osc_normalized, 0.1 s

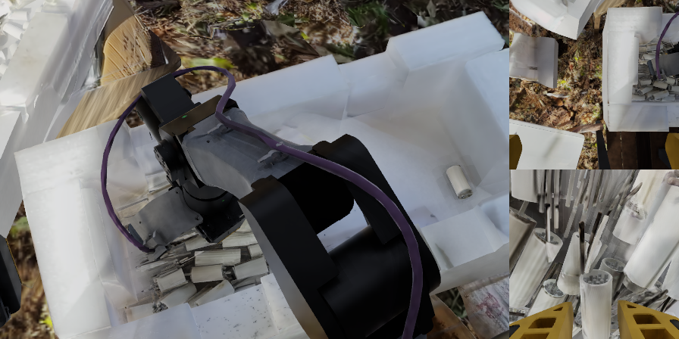R 394 -47 40, 5 2 -100, 95 31 6, 26. L 279 193 378, 47 -1 -88, 0 -100 2, 93. Camera 67 8 887, 40 -14 -91, -33 -94 0

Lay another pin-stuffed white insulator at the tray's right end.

[-0.003, 0.001, -0.001, 0.000, 0.000, 0.000, 0.41, 0.000, 0.000, 0.000, 0.000, 0.000, 0.000, -1.00]
